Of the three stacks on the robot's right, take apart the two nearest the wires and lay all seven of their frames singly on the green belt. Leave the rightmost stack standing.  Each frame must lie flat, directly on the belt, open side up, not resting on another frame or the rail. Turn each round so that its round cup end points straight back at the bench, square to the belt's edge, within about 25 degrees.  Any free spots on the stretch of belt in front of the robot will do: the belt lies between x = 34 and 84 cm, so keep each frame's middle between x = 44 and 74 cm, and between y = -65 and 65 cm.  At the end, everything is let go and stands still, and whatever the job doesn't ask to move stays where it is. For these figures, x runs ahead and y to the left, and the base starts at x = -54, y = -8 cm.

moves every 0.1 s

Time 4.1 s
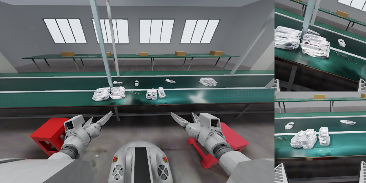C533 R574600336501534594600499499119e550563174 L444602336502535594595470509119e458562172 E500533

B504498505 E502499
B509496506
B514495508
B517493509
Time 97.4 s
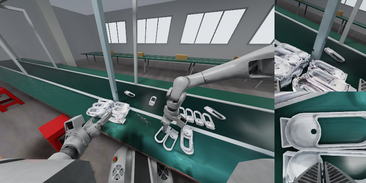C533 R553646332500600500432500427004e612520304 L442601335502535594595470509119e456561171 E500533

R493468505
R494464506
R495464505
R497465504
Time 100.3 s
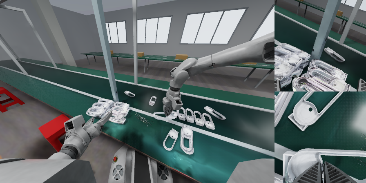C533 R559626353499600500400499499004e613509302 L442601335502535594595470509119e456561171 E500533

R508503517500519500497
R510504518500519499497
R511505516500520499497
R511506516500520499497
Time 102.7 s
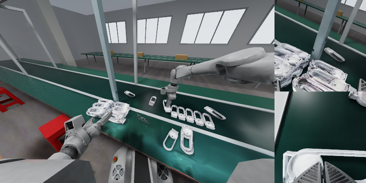C533 R576640392499600500511500599004e597528314 L442601335502535594595470509119e456561171 E500533

R504518501500519499497
R503515499500517499497
R503513499500515499497
R503511498499508499497
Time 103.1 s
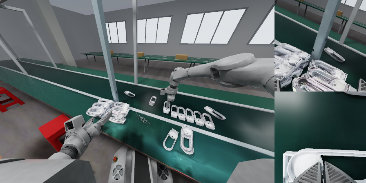C533 R576644392499600501532500595004e594532315 L442601335502535594595470509119e456561171 E500533

R503512498
R501511498
R500509499
R501507500
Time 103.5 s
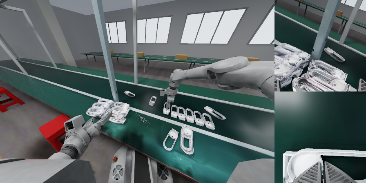C533 R576648392500600500534500594004e593535316 L442601335502535594595470509119e456561171 E500533

R501507499
R501508499
R501508500
R501505500
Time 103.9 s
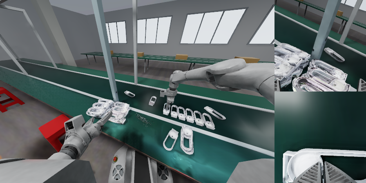C533 R576650392500600500534501594004e592536316 L442601335502535594595470509119e456561171 E500533

R501503500501500500521
R501502501501500500521
R502501500500500500516
R502501500
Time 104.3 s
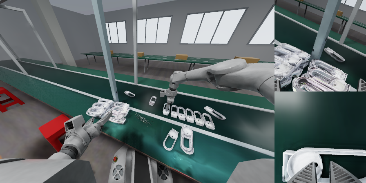C533 R576650392499600500534500594022e593536316 L442601335502535594595470509119e456561171 E500533

hold
hold
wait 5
R501492500500500499511
R501484500500500499511
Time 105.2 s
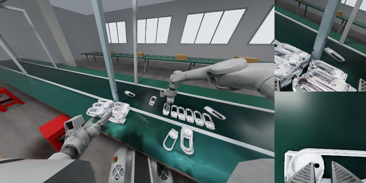C533 R576649391499600500533500594029e593535315 L442601335502535594595470509119e456561171 E500533

R502476501500495499507
R503474501500489499500
R501474498501484500500
R500474495501482500500
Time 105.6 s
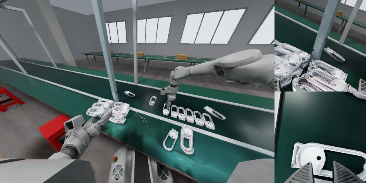C533 R576640390500600500516500599032e598528314 L442601335502535594595470509119e456561171 E500533

R499477490500481500500
R498479487501480500500
R497484482501480501500
R497486481501481501500
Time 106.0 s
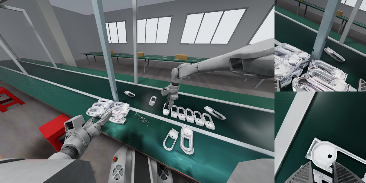C533 R575634383500600500488500599032e605520310 L442601335502535594595470509119e456561171 E500533

R497488481501481500500
R496489481501481500500
R496489480500481501500
R496490480500481501500
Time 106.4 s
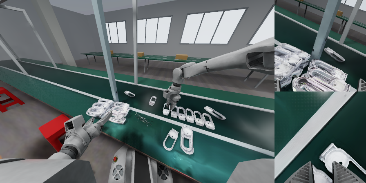C533 R573630374500600500461500592032e611515304 L442601335502535594595470509119e456561171 E500533

R496491479501481500500
R496492478501480500500
R495492479501480501500
R494493479500481501500
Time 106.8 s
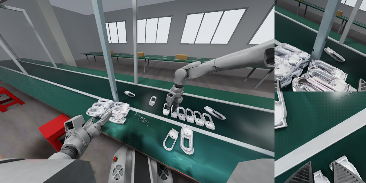C533 R572628365500600500436500577032e616511299 L442601335502535594595470509119e456561171 E500533

R494494479500481500500
R495496478501481500500
R494496478501481501500
R493496478500481501500e505490491
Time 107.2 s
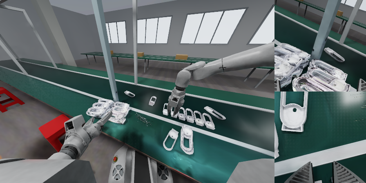C533 R570627355500600499418500557032e619509295 L442601335502535594595470509119e456561171 E500533

R493498478500480500500e503491493
R493497480501480500500
R493499478500481501500
R493500478500481501500
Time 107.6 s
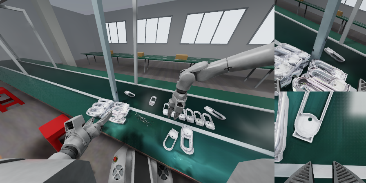C533 R567627346500600500405500532032e620507292 L442601335502535594595470509119e456561171 E500533

R493502477500480500500
R493502477500480500500
R494504477500481501500
R494505477500481501500
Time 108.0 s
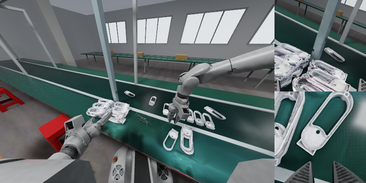C533 R565629337500600500400500503032e622507290 L442601335502535594595470509119e456561171 E500533

R494506479500481500500
R494506482500481500500
R495506485499480500500e501508500
R496506486499480500500e501509501
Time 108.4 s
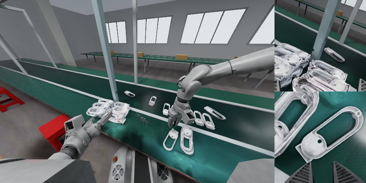C533 R563631331501600500403501475032e622509291 L442601335502535594595470509119e456561171 E500533

R497507487499481501500
R496505490499481501500
R497504491499481500500
R498505491500482500500
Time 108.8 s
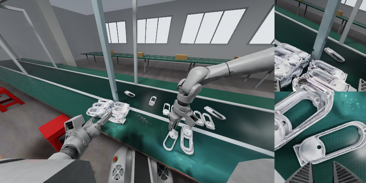C533 R563633328501600500413501450032e621510292 L442601335502535594595470509119e456561171 E500533

R498503493500488500500
R497502494499490501500
R497503496500487501500
R498503495500488500500
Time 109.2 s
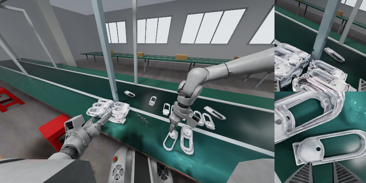C533 R562635326500600500423500436032e621511293 L442601335502535594595470509119e456561171 E500533

R498503494499488500500
R498503496499486500500
R499502496499492500500
R499500497e501505499
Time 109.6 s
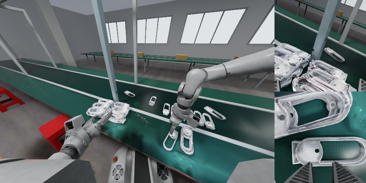C533 R562636325500600500433500426032e620512294 L442601335502535594595470509119e456561171 E500533

hold
R499501498
hold
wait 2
R503508496
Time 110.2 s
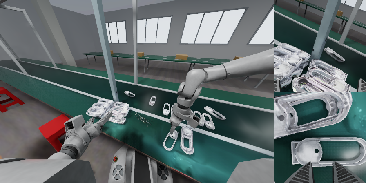C533 R562636324500600499433500426032e621514293 L442601335502535594595470509119e456561171 E500533

R507516493
R508522493
R506524494
R503522495
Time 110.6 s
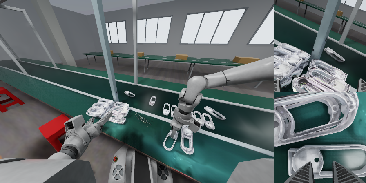C533 R564644322500600500433500426032e622518292 L442601335502535594595470509119e456561171 E500533

R501519496
R501514499500501500488
R501510499500501500488
R502506501501500500482
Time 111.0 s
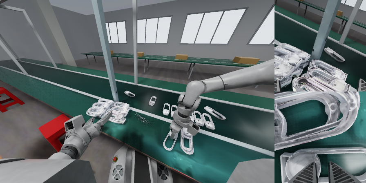C533 R564648321500600499432499427016e622521292 L442601335502535594595470509119e456561171 E500533

R503503502501499500490
R502502501
R501501499
hold
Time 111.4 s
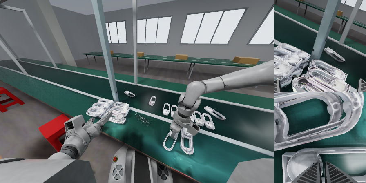C533 R564649322500600500432500426007e622521292 L442601335502535594595470509119e456561171 E500533

hold
R501501500500500499493
R500501500500500500493
hold
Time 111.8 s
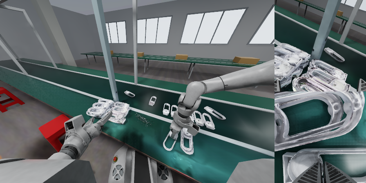C533 R565649322500600500433500426004e622521292 L442601335502535594595470509119e456561171 E500533

hold
hold
R500494500
R500488500
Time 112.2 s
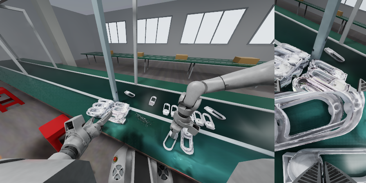C533 R565648322500600500433500426004e623520291 L442601335502535594595470509119e456561171 E500533

R497477501
R494468504
R495463508
R497463507
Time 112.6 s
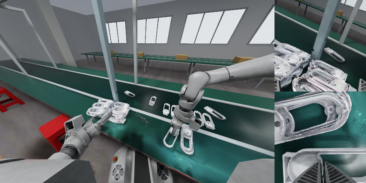C533 R563636322500600499432499426004e623515291 L442601335502535594595470509119e456561171 E500533

R498464505
R499466504
R499479503
R499491503
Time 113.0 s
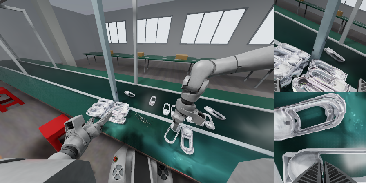C533 R563626323500600500433500426004e623510290 L442601335502535594595470509119e456561171 E500533

R499497500
R499498500
R499498500
R499498500
R499498500
hold
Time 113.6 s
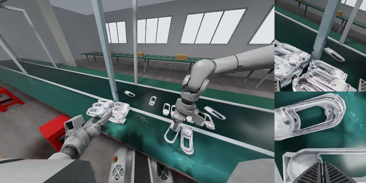C533 R563626323500600500433500426004e623509290 L442601335502535594595470509119e456561171 E500533

hold
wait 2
R500500504500506499497
R500500508500512499497
R501501516501516500497
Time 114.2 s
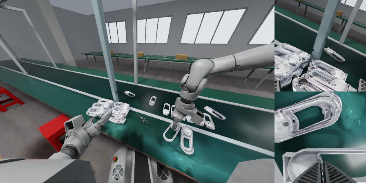C533 R563626325500600499425500434004e622508291 L442601335502535594595470509119e456561171 E500533

R501501521501519500497
R502501524500520500497
R503501525500520500497
R503502525501520500497
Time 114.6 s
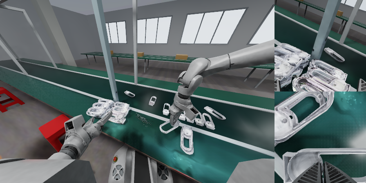C533 R563625334499600499409499458004e620506293 L442601335502535594595470509119e456561171 E500533

R503503524501520499497
R503503523500520499497
R503503524500520499497
R503504524500520500497
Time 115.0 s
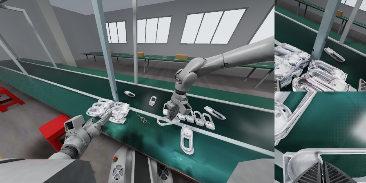C533 R563625343499600500401499485004e617506296 L442601335502535594595470509119e456561171 E500533

R503504523500520500497e497508506
R504504523500520499497e497509506
R502505523500521499497
R502505523500520499497
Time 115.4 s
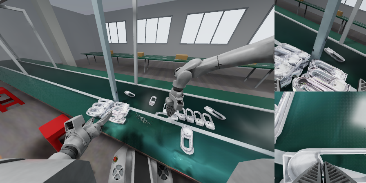C533 R563626352500600499401500514004e616508299 L442601335502535594595470509119e456561171 E500533

R502504524501520500497
R502504524501520500497
R502504523500520499497
R502504523500520499497
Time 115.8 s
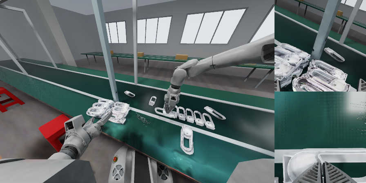C533 R563626362500600500409500541004e613509302 L442601335502535594595470509119e456561171 E500533

R502505524500520499497
R502505523500520500497
R502506523500520500497
R502506522500520499497
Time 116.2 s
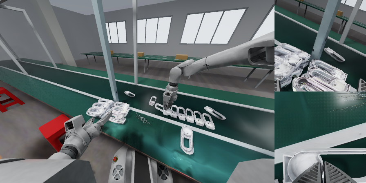C533 R563627371499600500424499565004e609512306 L442601335502535594595470509119e456561171 E500533

R502507522500520499497
R501507522500520499497
R501508522500521499497
R500509521500520499497
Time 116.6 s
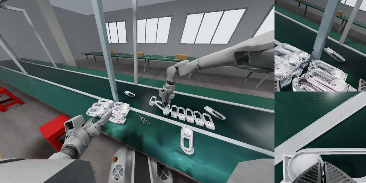C533 R562629380499600500446499584004e603515310 L442601335502535594595470509119e456561171 E500533

R500510521500520499497
R500510520499520499497
R500511520499520499497
R499512520500520499497
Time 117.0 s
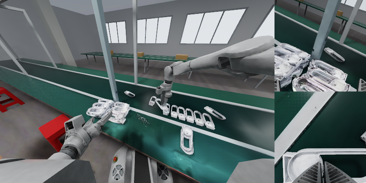C533 R561632389499600500472499596004e596521315 L442601335502535594595470509119e456561171 E500533

R499512519500520499497
R499514517499520499497
R499517516499520499497
R499520511500520499497
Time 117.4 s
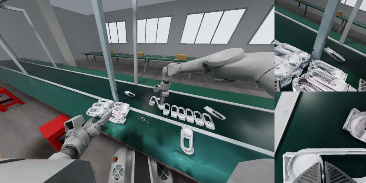C533 R560636397499600501500499600004e586529319 L442601335502535594595470509119e456561171 E500533

R500522507500520499497
R502520504500520499497
R502519502499520500497
R502515500499518500497
